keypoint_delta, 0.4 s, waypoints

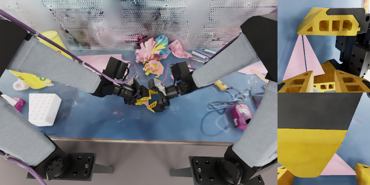R 39 449 282, -87 48 -4, -5 0 100, 70. L 29 420 271, 82 56 3, 56 -82 6, 22. Camera 461, -1 81 59, 100 2 0

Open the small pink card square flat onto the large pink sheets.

R498501496499496501497497491 L521503505498503503504496504
